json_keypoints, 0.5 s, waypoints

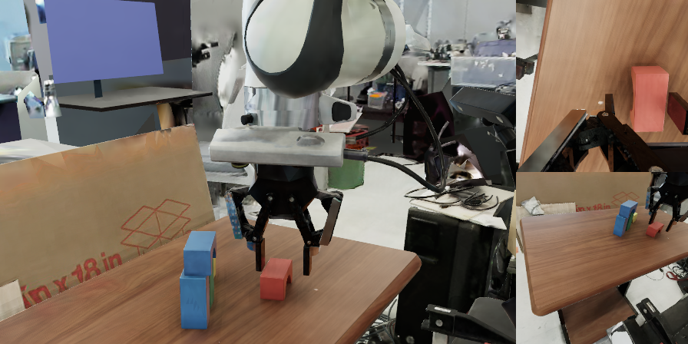R 528 -58 36, -1 -1 -100, 94 35 -1, 54. Camera 195 503 315, 54 -81 -24, -83 -55 0
{"arm": {"points": [529.3, -56.6, 155.8, 493.2, -70.5, 36.3, 562.8, -44.9, 35.3]}}

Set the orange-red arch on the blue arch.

{"arm": {"points": [537.1, -55.6, 141.1, 501.8, -69.4, 21.4, 570.9, -43.2, 20.9]}}
